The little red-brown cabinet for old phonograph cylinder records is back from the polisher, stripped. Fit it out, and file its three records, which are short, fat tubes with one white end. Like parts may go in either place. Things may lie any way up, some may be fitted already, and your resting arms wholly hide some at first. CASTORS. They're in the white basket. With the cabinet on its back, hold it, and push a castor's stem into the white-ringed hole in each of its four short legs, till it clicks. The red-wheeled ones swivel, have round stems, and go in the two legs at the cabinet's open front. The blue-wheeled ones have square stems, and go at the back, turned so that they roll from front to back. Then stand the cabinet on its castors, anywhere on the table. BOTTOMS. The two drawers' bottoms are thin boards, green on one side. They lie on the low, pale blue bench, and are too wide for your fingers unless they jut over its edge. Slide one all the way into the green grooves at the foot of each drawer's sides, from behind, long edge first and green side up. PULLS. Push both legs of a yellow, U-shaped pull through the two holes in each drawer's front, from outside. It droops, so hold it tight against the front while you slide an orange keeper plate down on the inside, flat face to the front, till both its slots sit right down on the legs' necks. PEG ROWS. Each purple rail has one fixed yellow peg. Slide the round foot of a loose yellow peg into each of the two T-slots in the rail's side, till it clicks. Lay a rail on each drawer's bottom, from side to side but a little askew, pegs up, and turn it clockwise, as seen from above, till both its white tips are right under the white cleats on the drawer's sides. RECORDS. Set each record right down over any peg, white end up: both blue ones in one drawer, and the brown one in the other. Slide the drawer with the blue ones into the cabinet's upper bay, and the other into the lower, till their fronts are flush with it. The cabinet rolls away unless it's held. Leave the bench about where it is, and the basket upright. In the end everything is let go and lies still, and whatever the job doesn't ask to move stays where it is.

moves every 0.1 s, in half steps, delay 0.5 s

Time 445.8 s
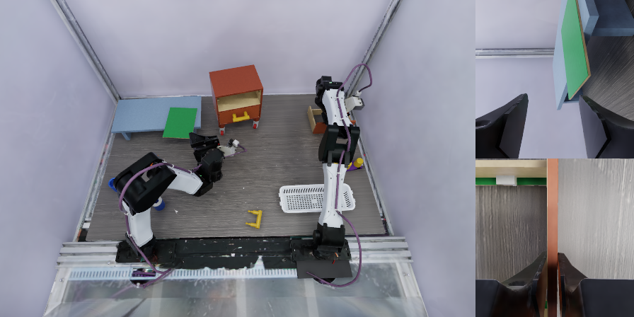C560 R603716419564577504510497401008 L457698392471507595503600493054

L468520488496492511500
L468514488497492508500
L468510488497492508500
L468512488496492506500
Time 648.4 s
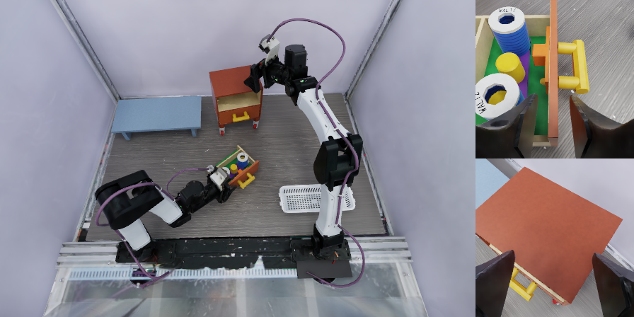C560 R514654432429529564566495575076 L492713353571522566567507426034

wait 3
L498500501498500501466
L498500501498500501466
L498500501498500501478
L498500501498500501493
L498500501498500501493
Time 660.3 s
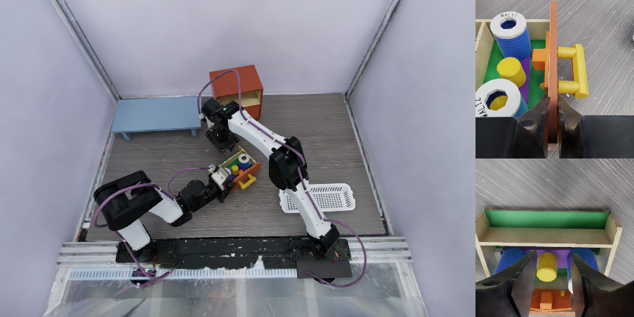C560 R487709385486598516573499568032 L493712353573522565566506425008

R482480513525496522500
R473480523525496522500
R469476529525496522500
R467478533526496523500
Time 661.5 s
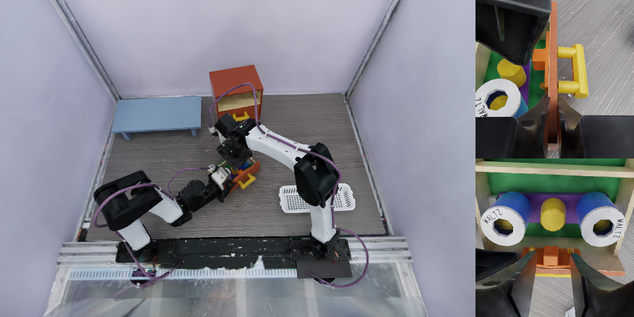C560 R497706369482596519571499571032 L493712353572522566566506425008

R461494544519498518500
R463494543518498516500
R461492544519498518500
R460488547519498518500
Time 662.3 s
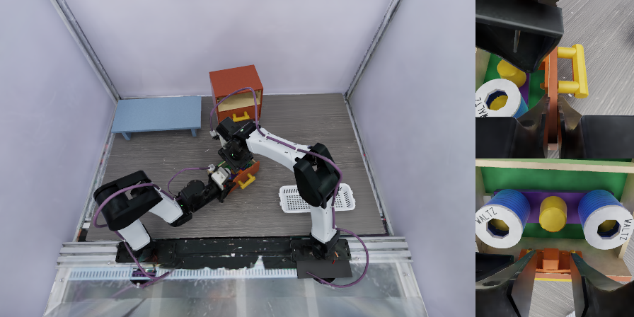C560 R498710368482597519571499571032 L493712353572522566566506425008

R465488540517500514500
R471490533514500511500
R477492528511500510500
R483494521508500507500
R489496514504500505500
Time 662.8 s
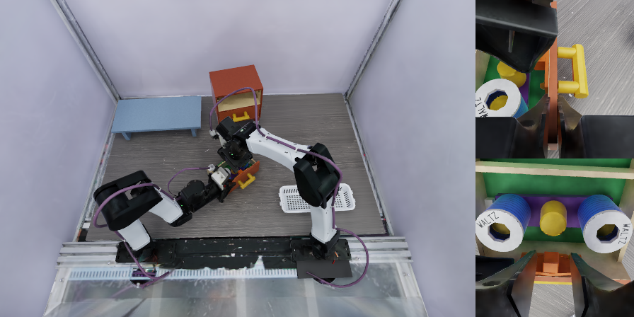C560 R497709369480596521570499571032 L493712353572522566566506425008

R495500509
R500502504
R503504501
R504506498
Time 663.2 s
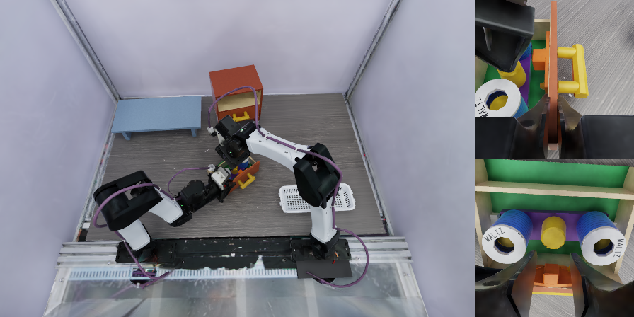C560 R494708372476594526570498572032 L493712353572522566566506425008

R504506498
R504506498
R504506498
R503506497
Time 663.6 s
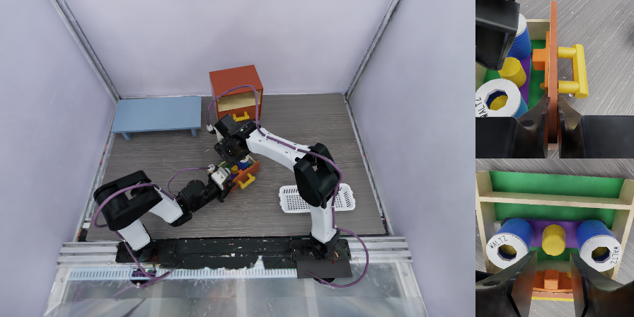C560 R492707374474592528570498572032 L493712353572522566566506425008

R503504497
R503502497
R503502497
R503508497
R503514497
R503522497
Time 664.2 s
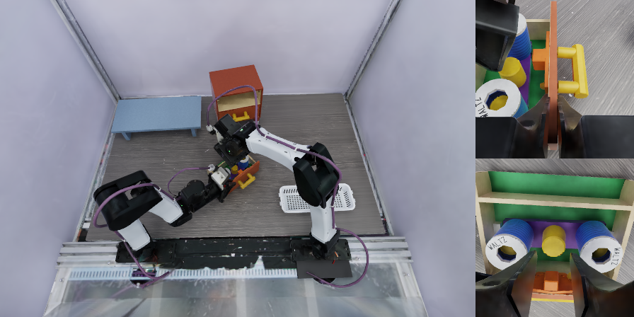C560 R492708374474593527570498572032 L493712353572522566566506425008

R503528497
R503534497
R504536494
R505536496
R503532497
R502528499
R501528497
R503530497
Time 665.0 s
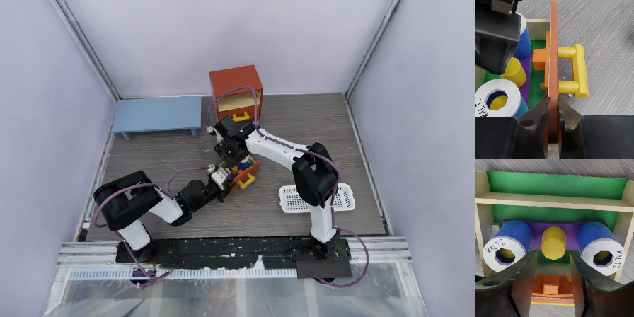C560 R492710374474593527570498572032 L493712353572522566566506425008

R503526497
R503522497
R501516497
R503514497
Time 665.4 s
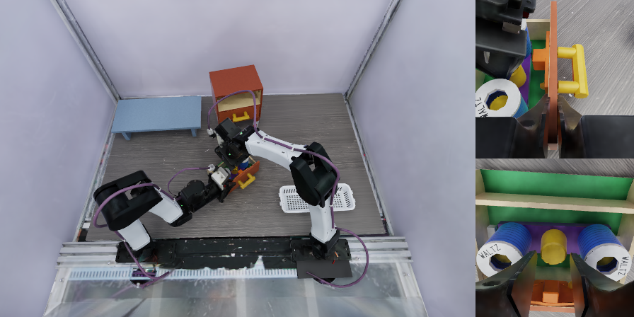C560 R493713373474593527570498572032 L493712353572522566566506425008

R505514496
R505514496
R505512496
R502506499
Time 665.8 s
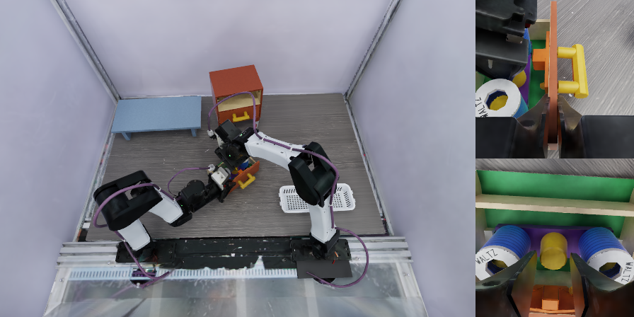C560 R493715374474593527570498572032 L493712353572522566566506425008

hold
hold
hold
hold
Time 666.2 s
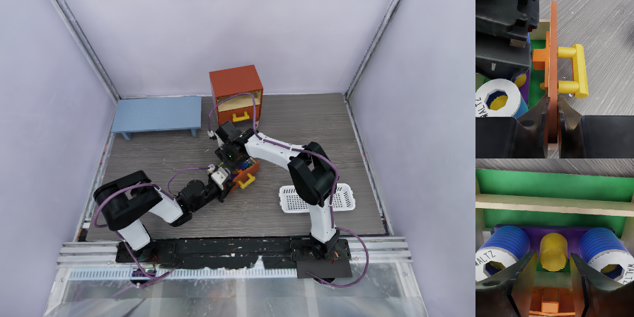C560 R493716373475593527570498572032 L493712353572522566566506425008

hold
R501500497500500500468
R501502497500500500468
R501502497500500500473
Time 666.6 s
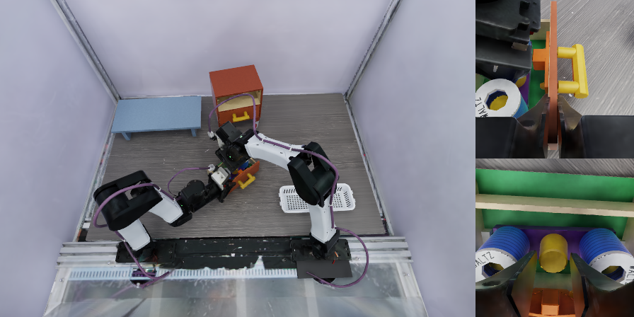C560 R493716373474593527570498572032 L493712353572522566566506425008

R502500499500500500474
R502500499500500500474
R502500499500504500490
R502500499500508500490
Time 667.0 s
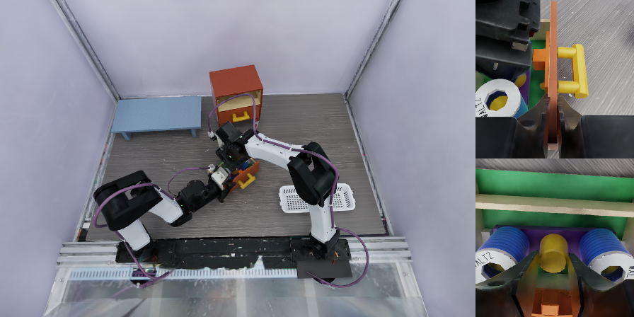C560 R493716373474593527570498572027 L493712353572522566566506425008

R502502499500510500490
R503500501500514500490
R503500501500516500490
R504502500499518498490
R504502498499516498490
R505502498499514498490
R504502498499514498490
R504502498499514498490
R504500498499514498490
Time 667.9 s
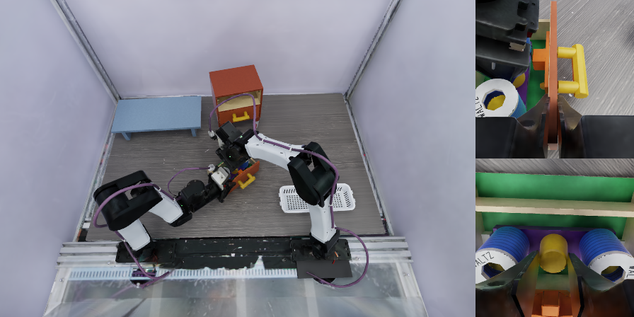C560 R493716373474593528571499570027 L493712353572522566566507425008

R504500498499512498490
R504502498499510498490
R504500498499506498490
R504500498
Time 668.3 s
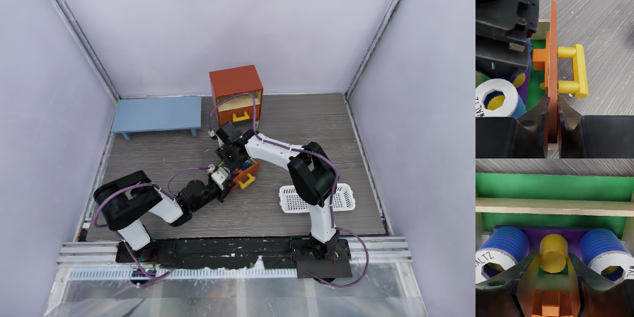C560 R493716373475593528572499569027 L493712353572522566566507425008

hold
hold
hold
hold
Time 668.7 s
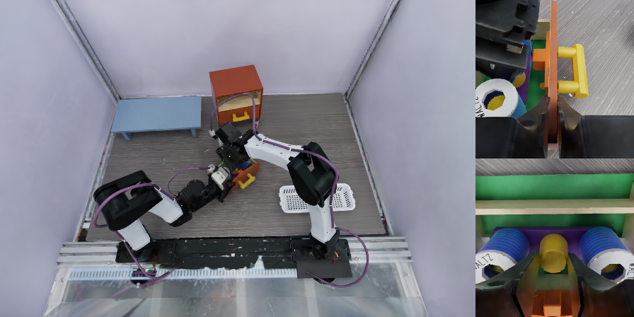C560 R493716373476593529575498566027 L493712353572522566566507425008

R501500497498500501490
R499500498
R499500498499500503514
R499500498498500501505
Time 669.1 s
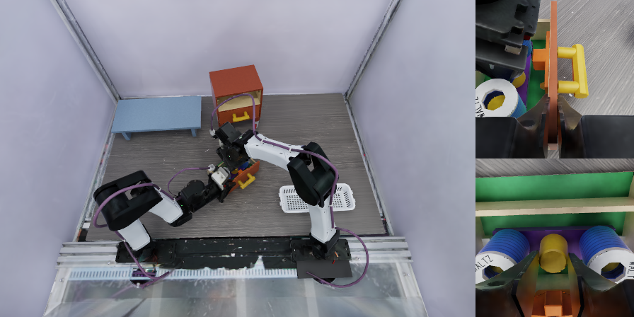C560 R493716373476593530576498565027 L493712353572522566566507425008

hold
R496498502501496502495
R494496505503494503500
R492496506503494503500
R494496505503494503500
R495488502503494501500
R498480501
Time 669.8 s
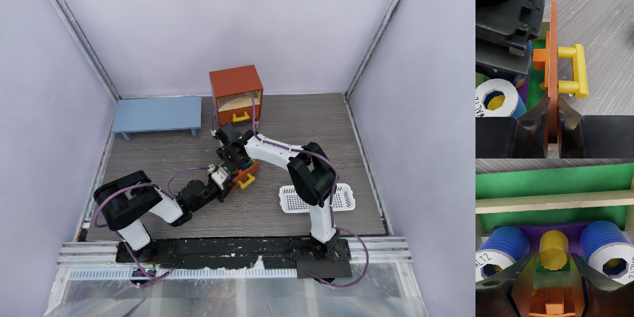C560 R494717372478593529578499563032 L493712353572522566566507425008

R501474497500496500500
R502466495499496498500
R501456497
R496446502
R492442506504498505500
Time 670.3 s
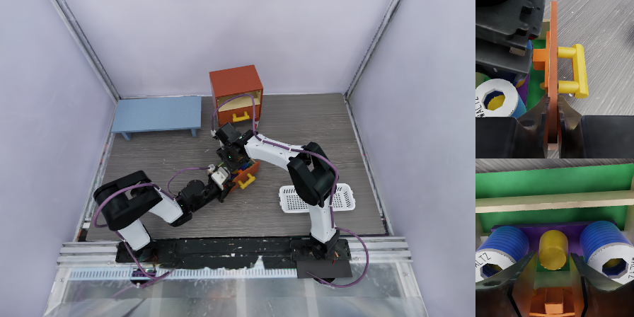C560 R494717373478593529577499563031 L493712353572522566566507425008

R492442506505498506500
R499424507511500510500
R504402509517500514500
R504378509522498519500
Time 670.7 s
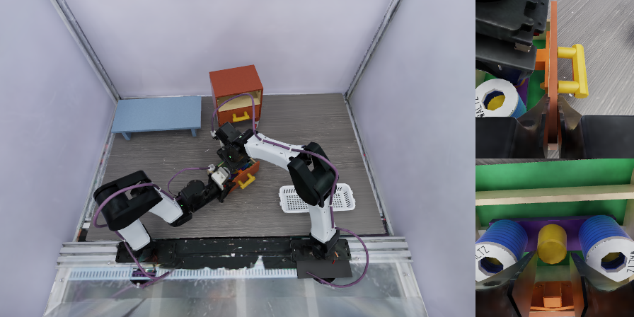C560 R495716372480594527577498564031 L493712353572522566566507425008

R507364510526498523500
R508368514528496523500
R511380519525494522500
R517394538525492522512
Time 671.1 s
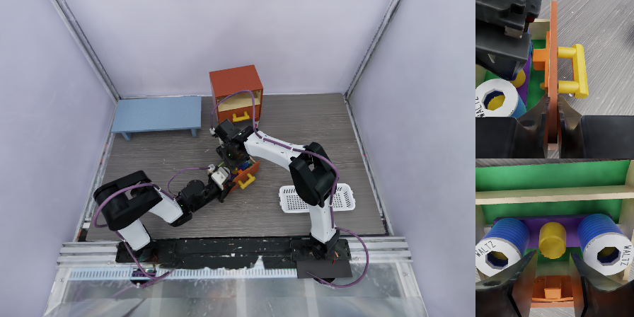C560 R494712372479594527576498564031 L493712353572522566566507425008

R518402555526490523512
R512412556524488524509
R507404563528486529513
R501392565532484532513
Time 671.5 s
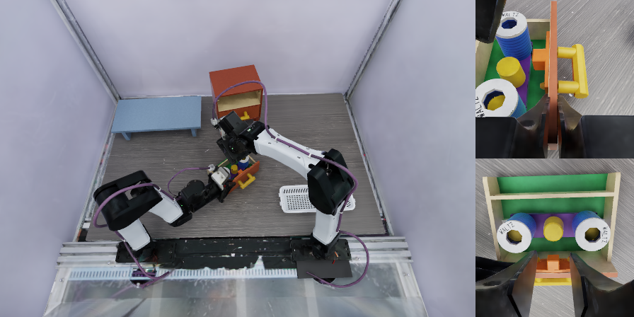C560 R495697373470588537576498565031 L493712353572522566566507425008

R500380572535482534509
R495392557533484529500
R498388558534484531513 L499504498499500503493
R501388556534484531513 L497508497
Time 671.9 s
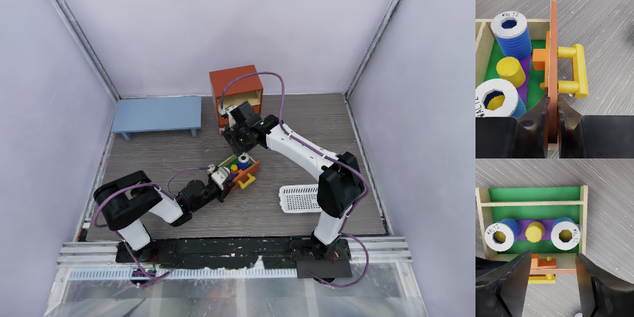C560 R500690379465584542575498566045 L493712353572522566566507425008

R505380564535484533510 L497512497496500506493
R511372572537486534508 L496500495496500506493
R516370574539488533508 L497488493494502507493
R513378569536486530505 L497478493493502508493
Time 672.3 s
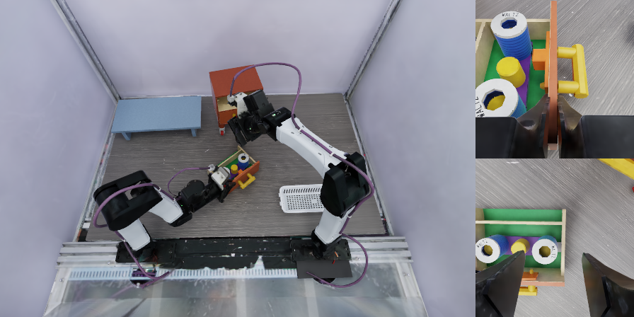C560 R504683388456576548573499568057 L493712353572522566566507425008

R510386570535486528500 L499470492492504510493
R510392575535486528500 L502464495492508512493
R500420559528486523500 L505468498496508511493
R498438564527486521500 L515450509498518505493
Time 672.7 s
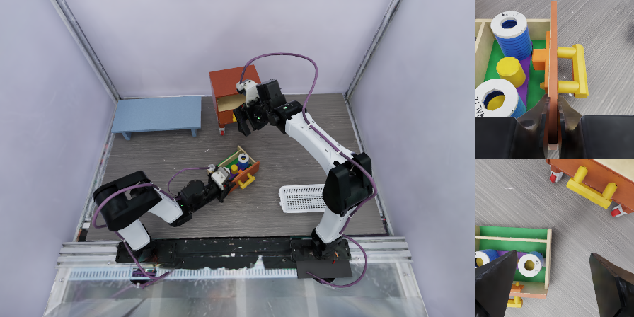C560 R508674397448566553571500570073 L492712353572523566566507425008

R495440571527486521500 L526430519503530501493
R492440561525488517500 L528432518505530498493
R489442558525488517500 L534416522510536493493
R492446556523490516500 L540400526516542491493
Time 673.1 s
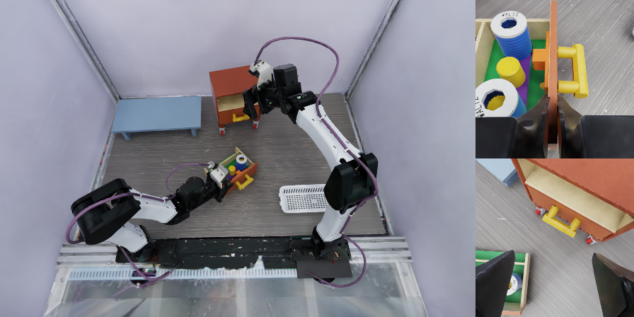C560 R513662407440553560570498571076 L491709351570531564566505425008

R490444561525490517500 L545376537518548485493
R493450552522492514500 L543380533521542484493
R494458549519492513500 L542380536526542484493
R494456551519492513500 L540388535525544487493
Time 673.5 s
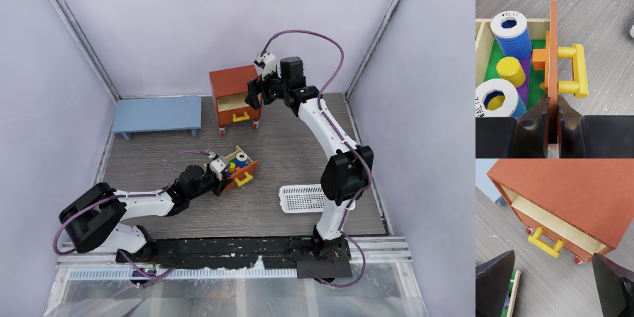C560 R514660416436545562569499573076 L490706354573537558562502422008

R494452560520492515500 L538386544523546487493
R496458550517494514500 L532396542525540487493
R485474540514496511500 L532392541527538488493
R474484529510496508500 L532394536527538488493
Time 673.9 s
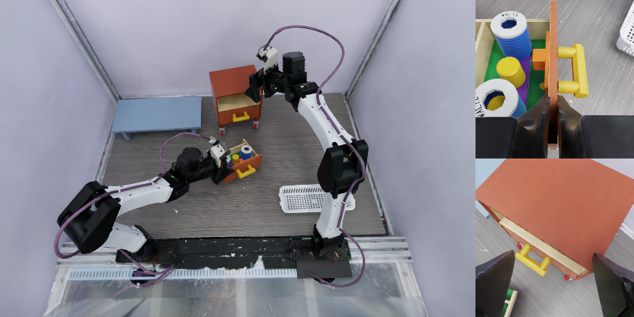C560 R514659424433539563568498574076 L493697360580536548552497415008

R470478525510496508500 L530402532526536488493
R464482527510496507500 L525412530527530488493
R456488529510496507500 L521426521528526489493
R455488527511496506500 L520436520526524490493
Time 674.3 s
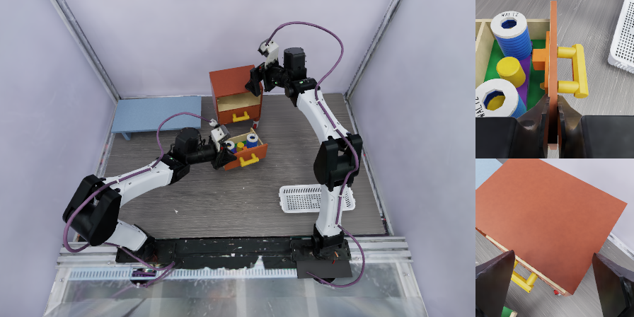C560 R515659431431534564567497574076 L495687368587532538541496409008

R461490524511498506500 L519436522526522490493
R473488519511498506500 L515440528528518489493
R482492513509500505500 L511442530528516489493
R486502508504500505500 L510446531529516491493
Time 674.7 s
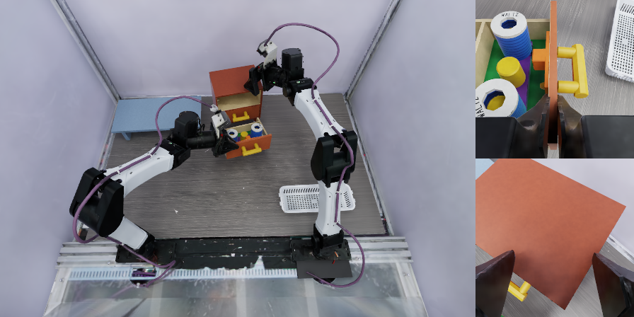C560 R513662435431534564567497574076 L497678373590529531533496406008

R489512505502500504500 L510448533529516491493
R488520503499498503500 L511448534529514491493
R489524500496498502500 L510448533526514490493
R490528498493498499500 L511448528526514490493
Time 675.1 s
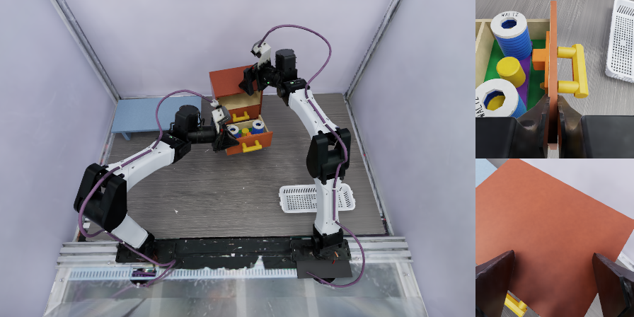C560 R509664438430532564566496575076 L497677376592529528530496405008

R490528498493498499500 L512448526526516490493
R490528498493498499500 L511448524529516491493
R490528498493498499500 L512448526529514491493
R490528498493498499500 L510450526529512491493
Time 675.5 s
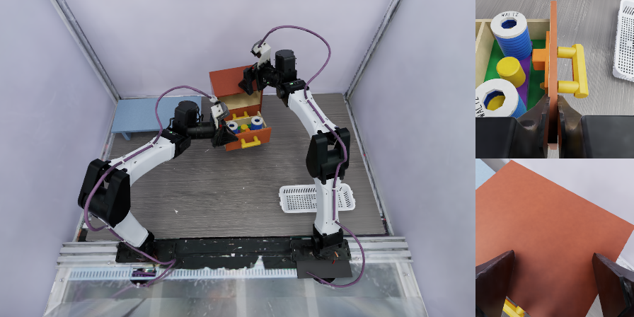C560 R508664439429530564566495575076 L496677381591529528530497405008

R490528498493498499500 L510450526527510492493
R490528498493498499500 L509452525527510492493
R492526497493498499500 L508452523528508494493
R492526497493498499500 L508452518528508494493
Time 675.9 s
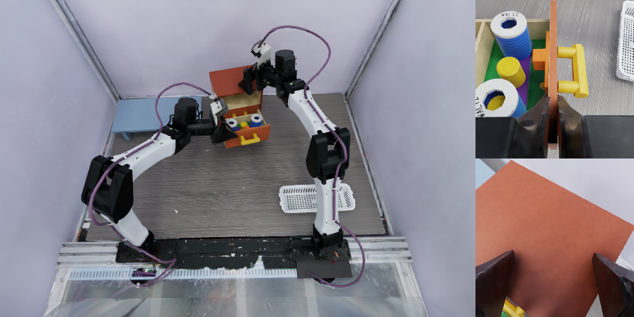C560 R508664439429530564566495575076 L496677384592528527529496404008

R493526494491500500500 L508452518528508494493
R493526494493500499500 L508452518528508494493
R495524494493500499500 L507452516528508494493
R495524494492498497500 L508456514525508493493
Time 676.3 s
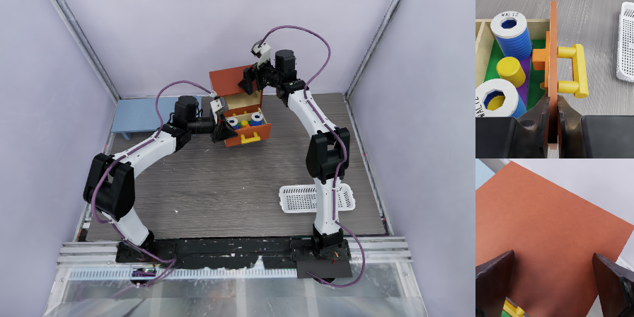C560 R508664439429529565566495575076 L496677385593528526528496404008

R497524493492498497500 L509466505519508494493
R497524493492498497500 L508478499513508494493
R498524495492498497500 L507486497507506497493
R499522494492500497500 L505492498
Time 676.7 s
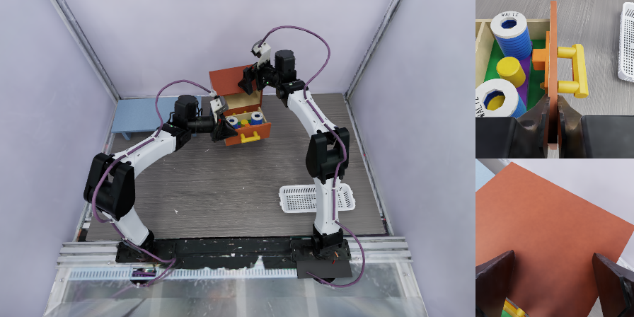C560 R508664439429528565566495575076 L496676386593527526528498404008

R499522494492500497500 L504496498
R498522495492500497500
R498522495492498497500
R498522495492498497500
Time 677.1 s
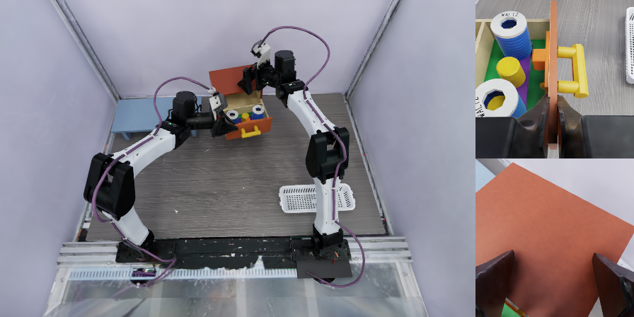C560 R508664439429528565566495575076 L496671387594523526526506403008

R498520495494498496500
R498520496494500496500
R500520496494500496500
R498520496494500496500
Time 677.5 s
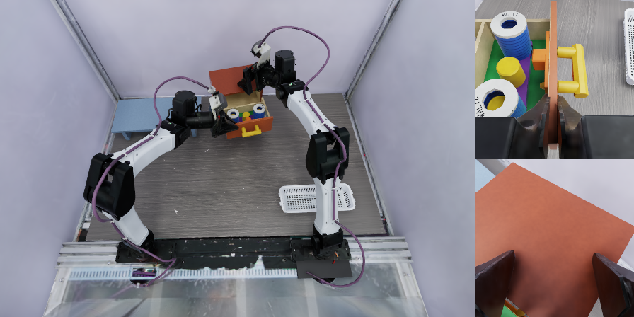C560 R508664439429528565566495575076 L496670387594522525524507403008

R498520495494498496500
R498520495494498496500
R498520495494498496500
R498520495494498496500 L497504503
R498520495494498496500 L494506507
R498520495494498496500 L491506509
R498520495494500496500 L491506509
R500520496494500496500 L488504512
R500520496494500496500 L486502513
R498520495494498496500 L485500511
R498520495494498496500 L488500508
R498520495494498496500 L491498504
R498520495494498496500 L493498503
R499520494494498496500 L493498503
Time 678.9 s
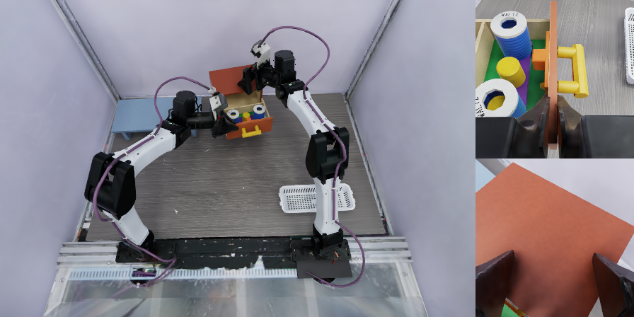C560 R508664439429528565566495575076 L496671388594522525525506403008

R498520495494498496500 L493500503
R498520495494500496500 L494504501
R500520496494500496500 L497504499
R500520496494500496500 L499506498
